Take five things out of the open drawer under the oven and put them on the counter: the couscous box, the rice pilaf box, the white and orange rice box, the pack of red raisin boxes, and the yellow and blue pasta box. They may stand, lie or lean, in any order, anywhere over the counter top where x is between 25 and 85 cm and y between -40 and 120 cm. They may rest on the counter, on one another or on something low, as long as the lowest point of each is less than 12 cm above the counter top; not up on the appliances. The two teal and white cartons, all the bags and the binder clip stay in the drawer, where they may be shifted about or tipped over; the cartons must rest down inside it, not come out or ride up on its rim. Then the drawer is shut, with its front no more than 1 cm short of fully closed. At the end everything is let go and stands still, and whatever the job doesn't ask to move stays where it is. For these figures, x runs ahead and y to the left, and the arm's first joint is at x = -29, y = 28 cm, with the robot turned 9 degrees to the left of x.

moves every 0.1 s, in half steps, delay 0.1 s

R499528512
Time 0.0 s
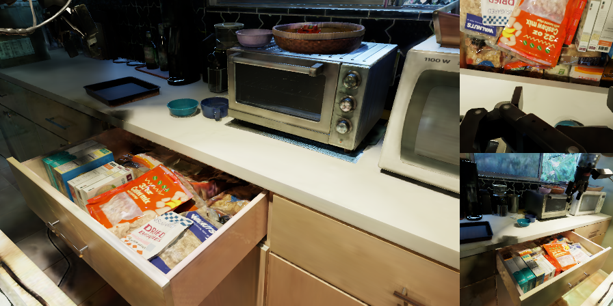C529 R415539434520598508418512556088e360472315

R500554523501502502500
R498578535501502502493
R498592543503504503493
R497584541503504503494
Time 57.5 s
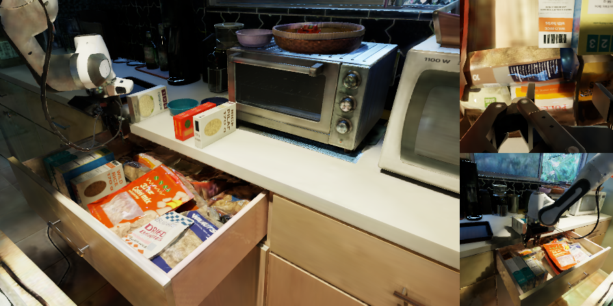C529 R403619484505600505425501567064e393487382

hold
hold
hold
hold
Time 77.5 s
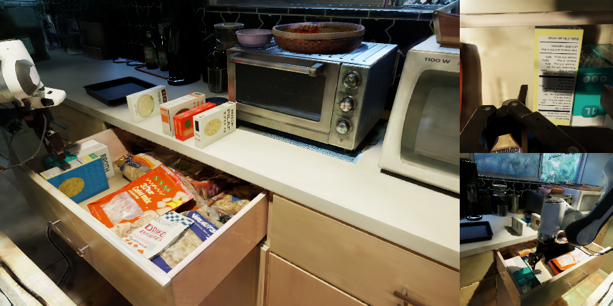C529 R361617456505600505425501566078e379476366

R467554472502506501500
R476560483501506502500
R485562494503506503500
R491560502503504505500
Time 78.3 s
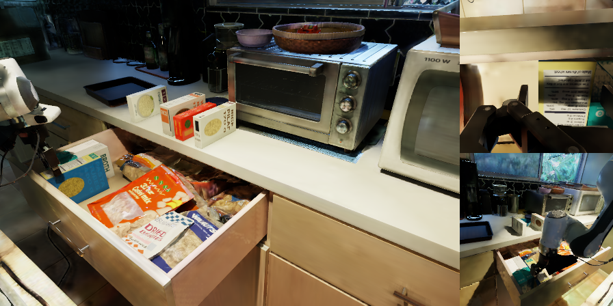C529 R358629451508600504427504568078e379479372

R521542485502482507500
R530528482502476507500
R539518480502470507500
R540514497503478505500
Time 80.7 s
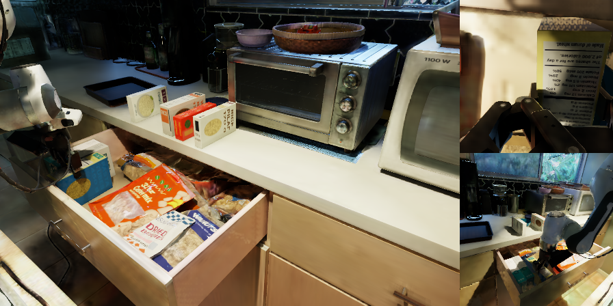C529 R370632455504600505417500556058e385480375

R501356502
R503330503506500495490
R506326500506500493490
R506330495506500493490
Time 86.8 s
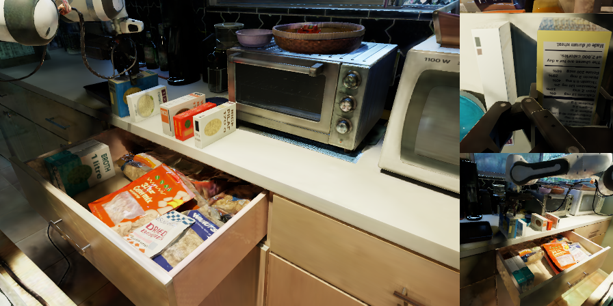C529 R406579524501600507422496563058e396506398

R511516505497500489490
R511516505496500491490
R507514504498502493490
R505512504
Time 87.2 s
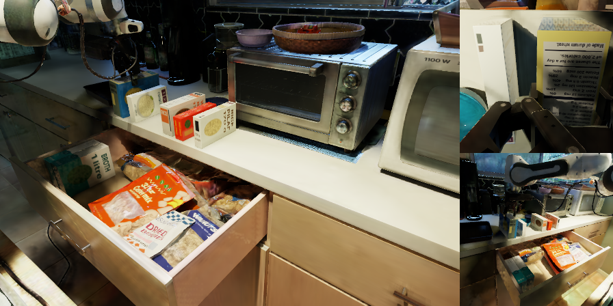C529 R407579524503600507422499562058e395506399

R504510499
R505510497
R503510497
R504510495
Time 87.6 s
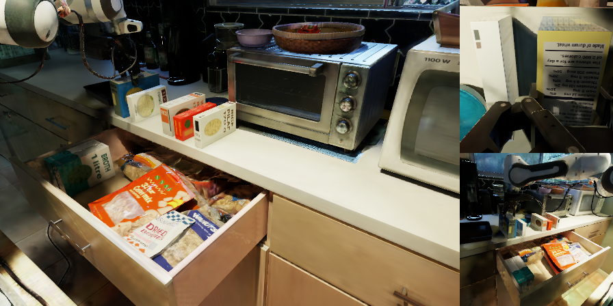C529 R407580525505600507422500563058e395507400

R504510495
R502510494
R502510494
R502510494
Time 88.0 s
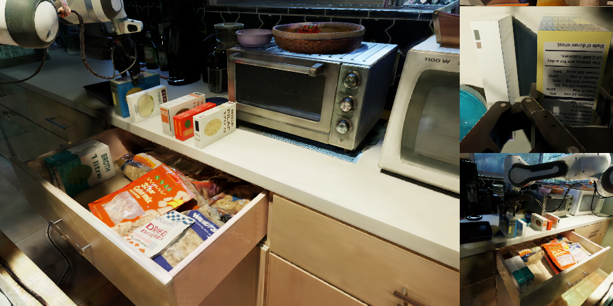C529 R407580525505600507423500563058e395507400

R502510494
R502510494
R502510494498500499517
R502510494498500499517
R502510494498500499517
R499506496498500499511
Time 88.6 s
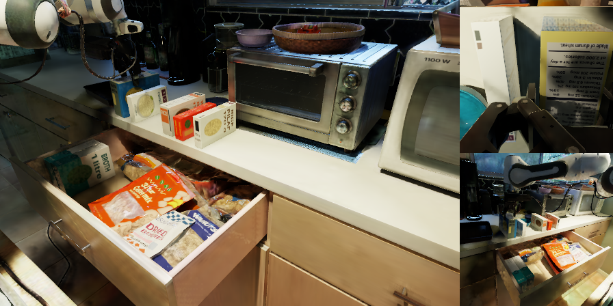C529 R407581525505600506423500564068e395508400

R496494499
R496486501
R496484501
R496484501
R496484501
R496486499
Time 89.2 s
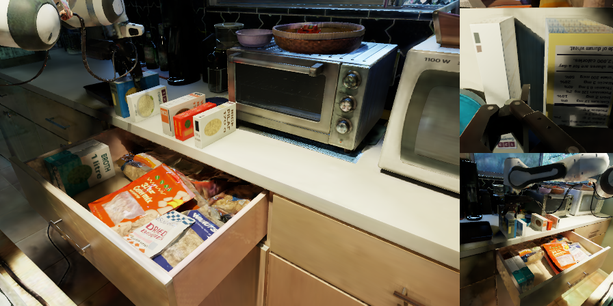C529 R408582524505600505423501564074e395508400

R496490499
R499494498
R491470489
R485444479
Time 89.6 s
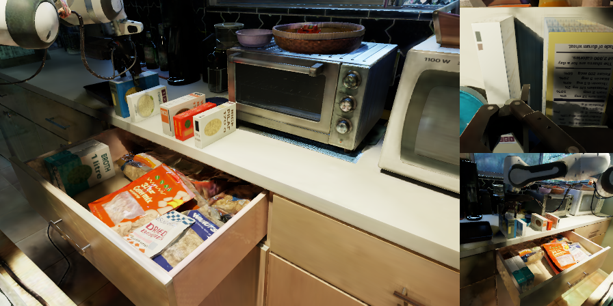C529 R407580524506600505423501564074e394507399

R471438456
R461444435
R462466431
R456488414498500506489
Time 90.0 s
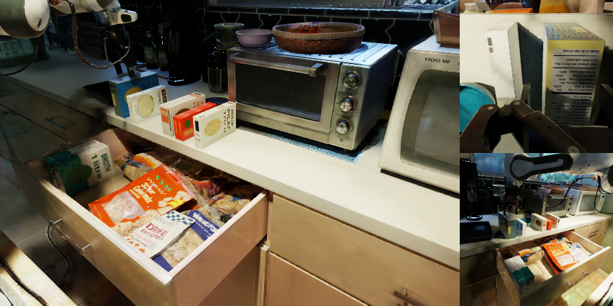C529 R404571521507600506423502563074e393501396

R454502408500500508489
R457510413502502509491
R454516406504502509494
R451518403504502507494
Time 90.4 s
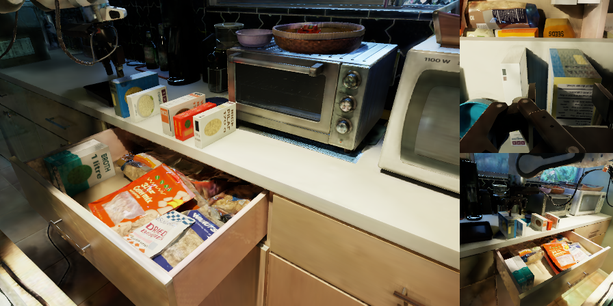C529 R399569510507600503422503563063e391491387

R452520407506502508494
R450524406506502508494
R451528405506502508494
R455530412506504508495
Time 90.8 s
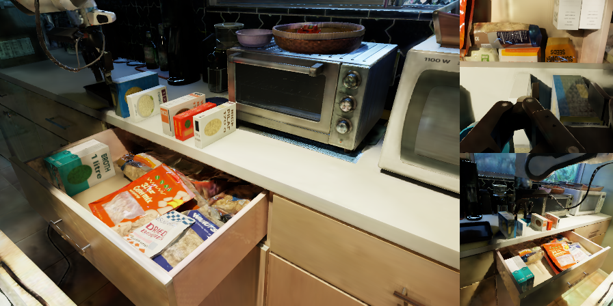C529 R393571498506600503422503562053e389482377

R455534412506504508494
R455536412506504508494
R458536421507504506494
R456536421507504506492
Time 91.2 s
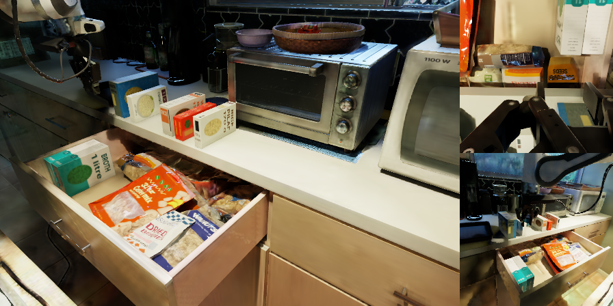C529 R387576486505600503422502562045e385477368

R455536418507504506494
R457534425508504507495
R458534423508504507494
R456534421508504507494
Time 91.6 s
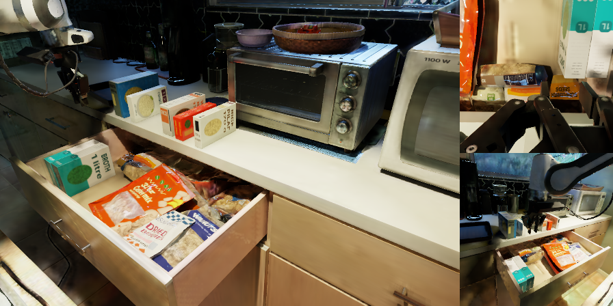C529 R381581475504600502422502562038e382473360

R458530428507504506495
R457532425507504506494
R455532425508504507494
R455530431508504507494
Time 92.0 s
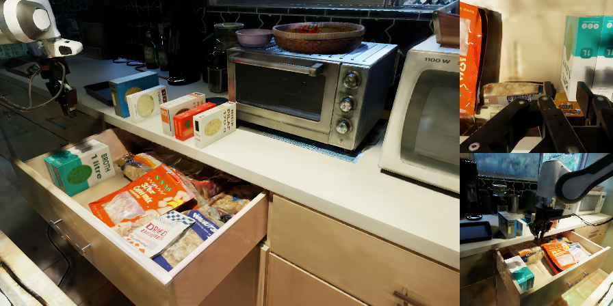C529 R376587464503600502422501563030e379471353

R454530428508504507492
R453530426509504505494
R457526431509504505495
R458528430509504505494
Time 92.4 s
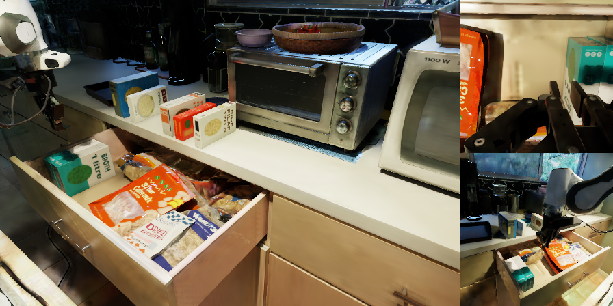C529 R369592453502600502422500563019e375469346

R456528429509504505494
R459526434509504505495
R457528431509504505494
R458528430509504505494
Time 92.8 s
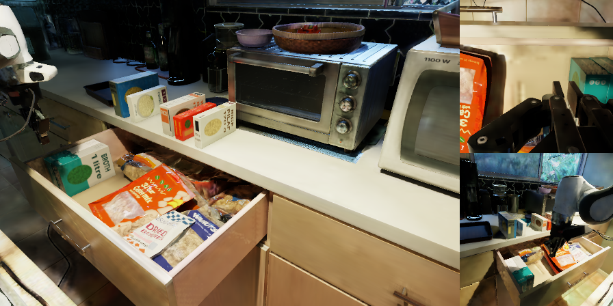C529 R364597442501600502422499562013e372469340

R460526436509504505494
R462532437510504503492
R462538437510504503494
R466536444510506503495
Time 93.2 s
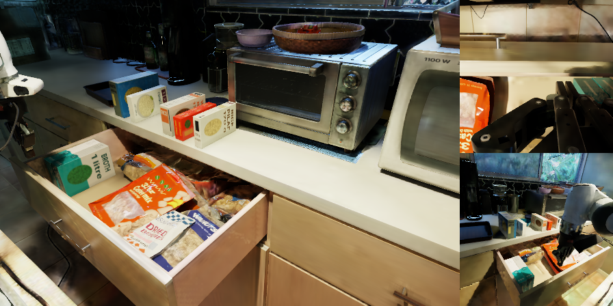C529 R358603432500600501422499562003e370468334

R471552456509506505500
R478564469509506505500
R483566479509504505500
R488572492507504504499
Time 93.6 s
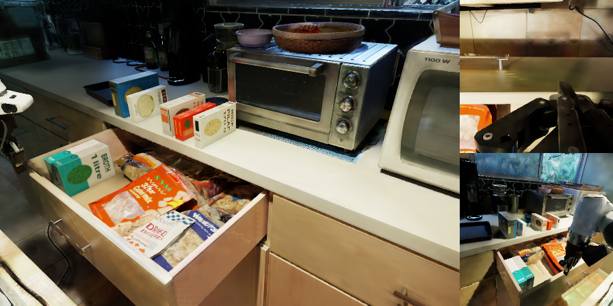C529 R354610424500600503422498562001e369469333

R489568503505504504499
R492564512505504504499
R497556518503504503499
R497544518503504505499
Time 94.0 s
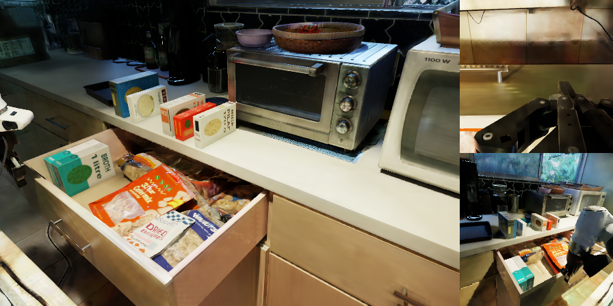C529 R354619422500600504422498563001e370469341

R494536519505504506499
R492530521505502506499
R490526520505502504499
R490524520505502506499
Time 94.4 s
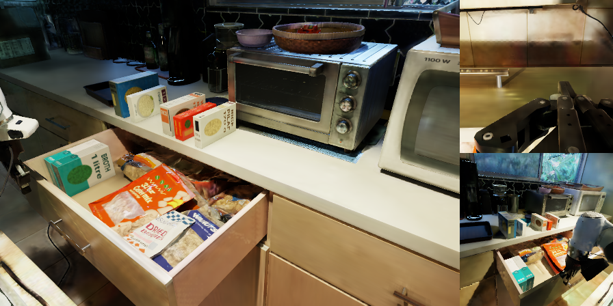C529 R355625421500600504422498563001e373470348

R489522522505504506499
R489522524505504506499
R489518524505504506499
R491512523505504506499
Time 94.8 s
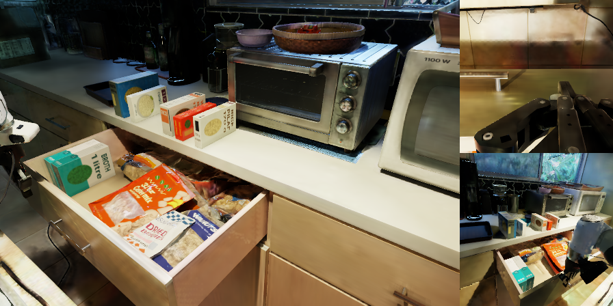C529 R355628421501600504422498563001e374471353

R491506523505502506499
R493504523505502506499
R493502523505502506499
R494502521505502506499
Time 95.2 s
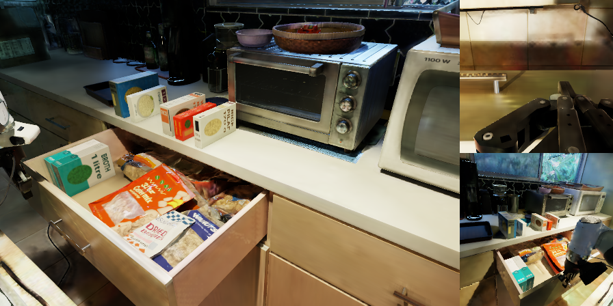C529 R354629422500600504422498563001e375471355

R495502517505502506499
R497502512
R496502505
hold
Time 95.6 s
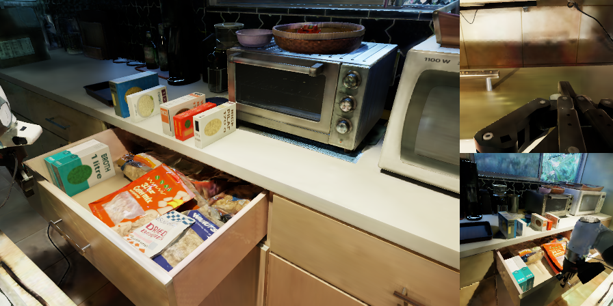C529 R354629424498600506423495564001e376472356

hold
hold
R505498506
R511498512502500499499
R516498517
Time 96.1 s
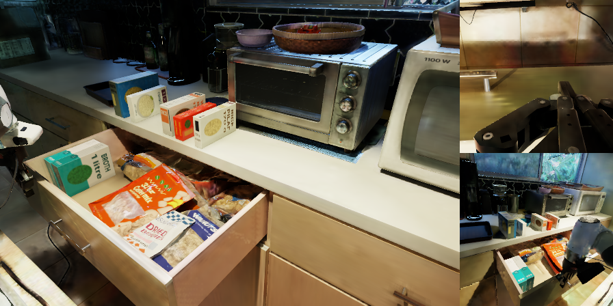C529 R354629425498600506423494564001e377472357

R519500520504502499499
R521502521
R519502520504502501499
R523502528504502499499
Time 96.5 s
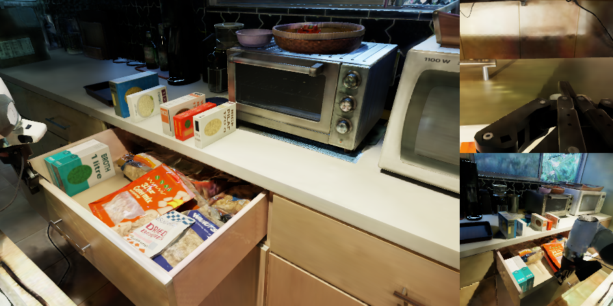C529 R356629427498600508423493563001e378472358

R531500538506504500499
R546500557511504499499
R558498573513506499499
R569498586516506501499
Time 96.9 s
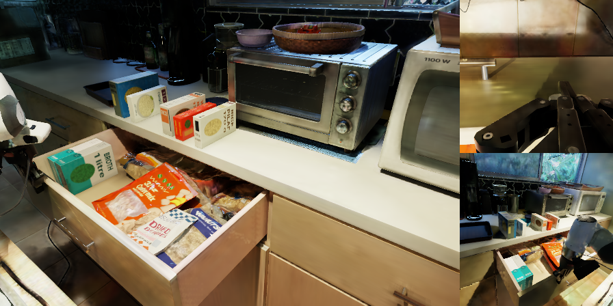C529 R359629430498599511422492562001e380473360

R577498595516506501499
R567498584515506500499
R567498584515506498499
R565498585516506496499
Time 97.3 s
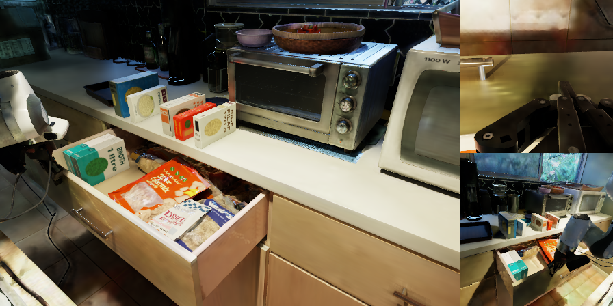C529 R368629441498598518423487562001e384476366

R554500578516506496499
R554500580518506497499
R555500583518506497499
R552500580518506497499
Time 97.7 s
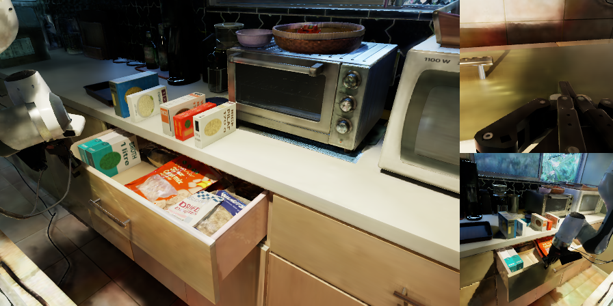C529 R377629451499596526424483562001e386478371

R557500585518506497499
R561500591520506495499
R559500586518506495499
R563500591519506493499
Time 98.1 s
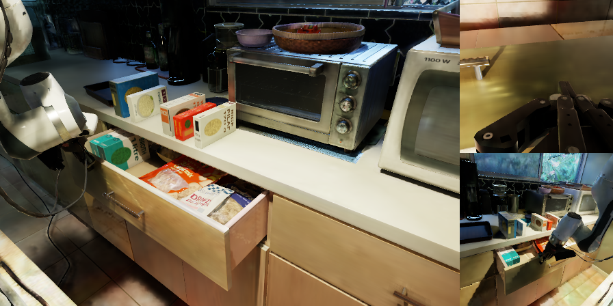C529 R384630460501594534425478562001e384482377

R566500596521506493499
R561498591519508493499
R565498594521508493499
R568498597521508492499
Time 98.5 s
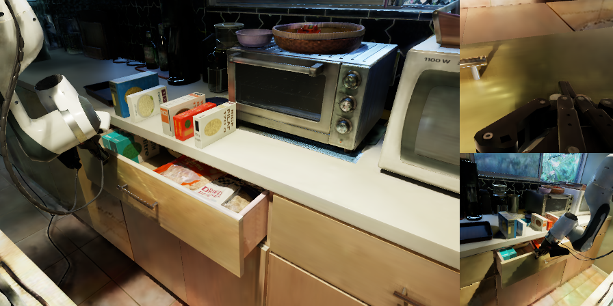C529 R392630470503591542425474561001e381487383

R561498591519506493499
R565498592519506491499
R562498589519506491499
R553496578517504492499
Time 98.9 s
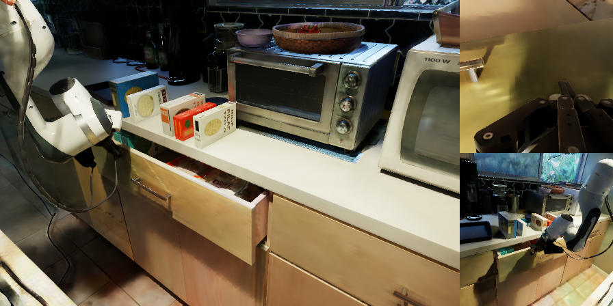C529 R400630480506587549427471562001e380492389

R548496570515504492499
R542494562512504493499
R536494554512502493499
R527494543510502495499
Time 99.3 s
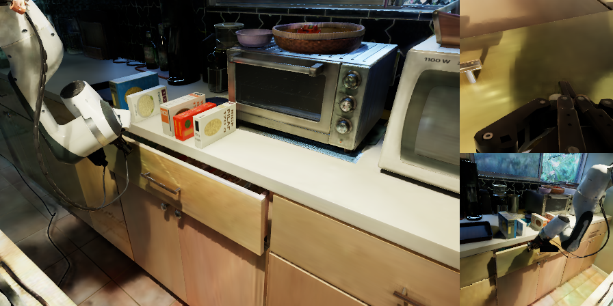C529 R406631488509584554428469562001e380497394

R524494538507502496499
R521492535506500495499e515510506
R522490533506500495499
R522490531
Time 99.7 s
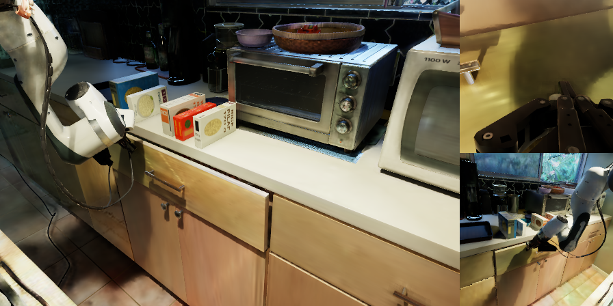C529 R408631491510583555427468561001e381499396

R522490533
R524490534
R524490534
R522490531
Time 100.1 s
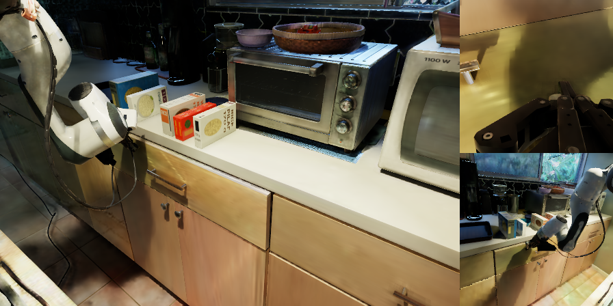C529 R410631493510582556427468560001e383500396

R517490528
R514490523
R513490520
R510490517
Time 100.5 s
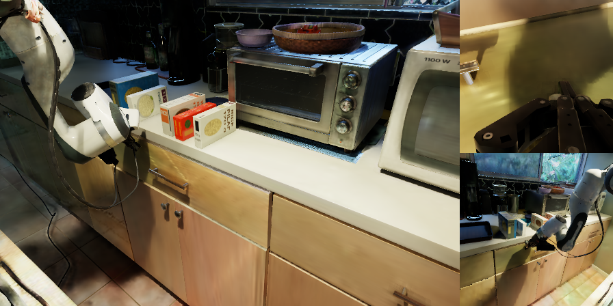C529 R411631495510582557427467560001e384500397

R510490517
R510490515
R509490513
R505490510
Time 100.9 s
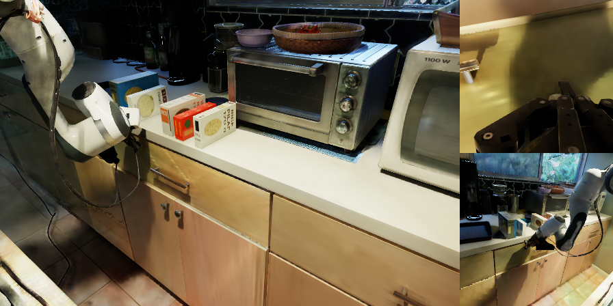C529 R412631496511582556427468560001e384501397

R506490508
R506490508
R508490509
R508490509
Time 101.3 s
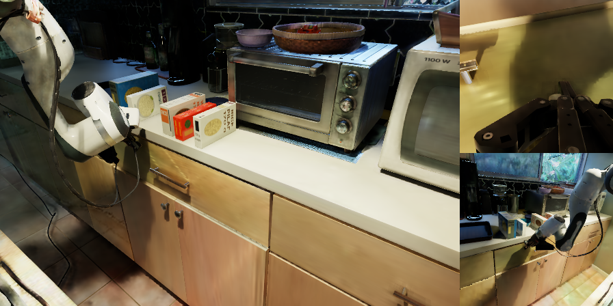C529 R411631496511582556427468560001e384501397

R508490509
R508490509
R508490509
R508490509
R508490509
R489482487498502499514
R471474463496500501508
R453452441491498504540
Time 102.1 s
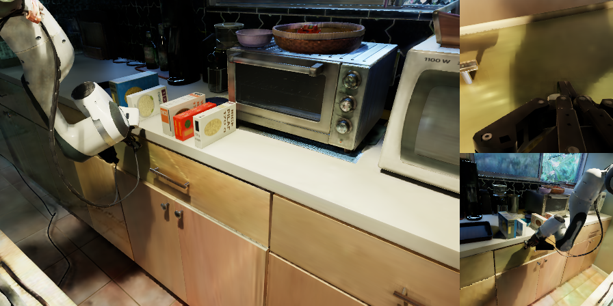C529 R411631496511582556427469560008e384500396

R435436417486498504534
R427432398484496506540
R425432391481494507540
R436448396484494506540
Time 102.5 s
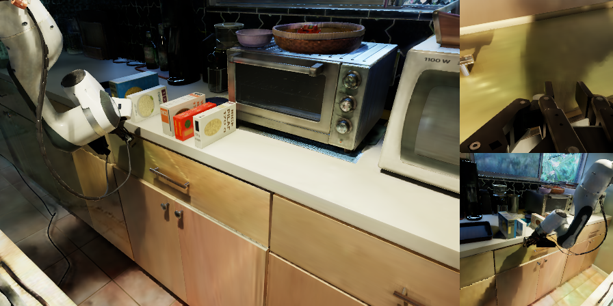C529 R406622493511583554427470561035e383492389

R450462406486496506540
R464482423490498505538
R471500435490498505529
R474510445493498504519
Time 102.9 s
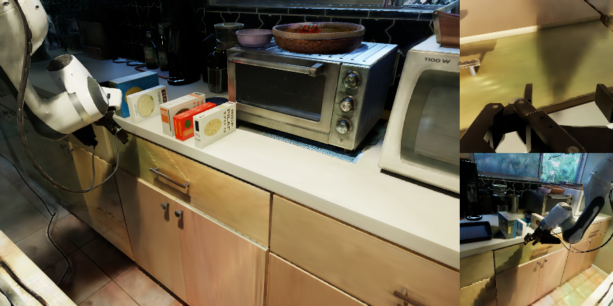C529 R402615487509585551426471561073e385484380

R477514452493498504510
R478514454493498502500
R477512456495498503500
R482508461
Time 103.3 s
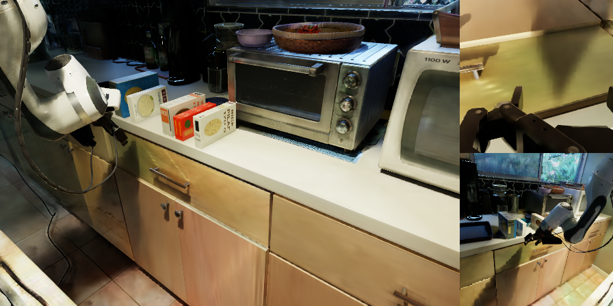C529 R401616484508586550426472561088e385483379

R487502473
R491496487
R497496497
R499498504
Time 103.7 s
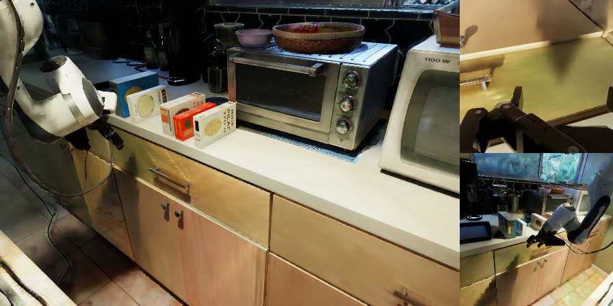C529 R399616480507587548426472561088e385482377

R500500506
R500502506
R500502506
R501504504
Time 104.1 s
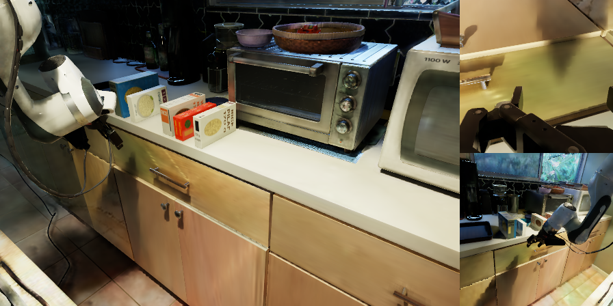C529 R399616480507587549426472561088e385482377

R501504504
R501504504
R501506504
R501506504
R501506504
R501504504
